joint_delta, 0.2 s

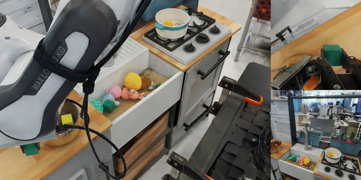R joints 16 64 6 -80 -12 147 66, 662 271 238, 4 1 -100, 61 79 3, 29. Camera 240 422 823, 41 -55 -72, -80 -60 0

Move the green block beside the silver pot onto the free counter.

R488469523487485455388471
